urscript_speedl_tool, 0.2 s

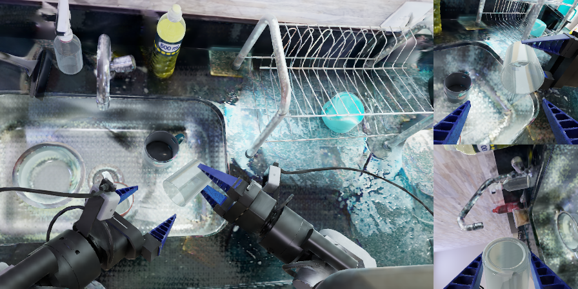R 150 761 213, -78 6 62, -6 99 -16, 54. L 66 766 154, 70 34 63, 72 -37 -59, 93. Camera 1031, 22 92 33, 97 -23 0

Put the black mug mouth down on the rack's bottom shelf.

speedl(in_tool([0.135, -0.021, -0.123, -0.16, 0.21, -1.31]), a=5) # right
rq_move(150) # right
speedl(in_tool([-0.140, -0.165, 0.148, 0.17, -0.93, 0.34]), a=5) # left
rq_move(0) # left
